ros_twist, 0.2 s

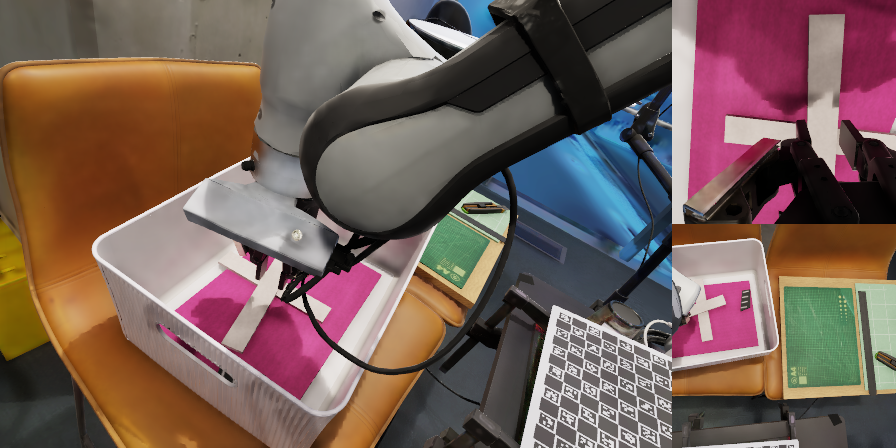R 643 167 79, 1 -6 -100, 95 32 -1, 30. Camera 455 442 440, 33 -73 -60, -77 -57 27

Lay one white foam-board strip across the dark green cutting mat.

twist: {linear: {x: 0.001, y: 0.001, z: -0.048}, angular: {x: -0.01, y: 0.02, z: 0.01}}
gripper: {position: 0.048}
